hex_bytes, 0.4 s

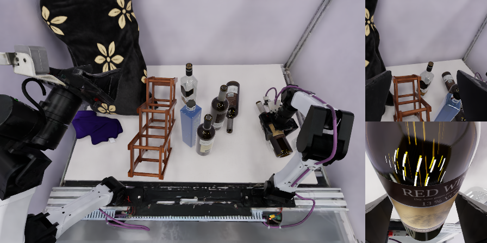R 405 813 379, -1 100 -1, 98 1 21, 83. L -196 316 318, 34 -17 92, 90 -21 -38, 84. Camera 853, -3 87 49, 100 3 0

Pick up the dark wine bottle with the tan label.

7EE7FC80380080080000E800800800800800800000
